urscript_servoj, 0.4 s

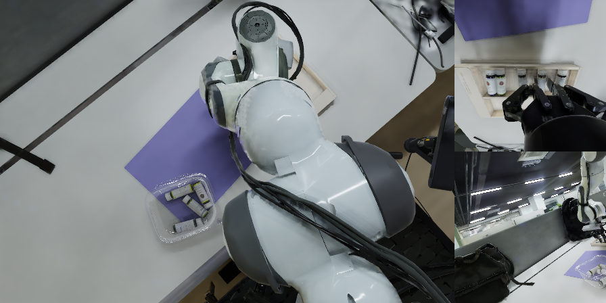R joints -8 47 -16 -107 18 153 54, 566 -282 23, 0 -8 -100, 100 -1 0, 26. Camera 361 1 1001, 9 -8 -99, -66 -75 0
servoj([-0.1427, 0.8197, -0.2866, -1.8684, 0.3147, 2.6735, 0.9473])
rq_move(172)

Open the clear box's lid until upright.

servoj([-0.1280, 0.7418, -0.3000, -1.9308, 0.3086, 2.6555, 0.9533])
rq_move(170)
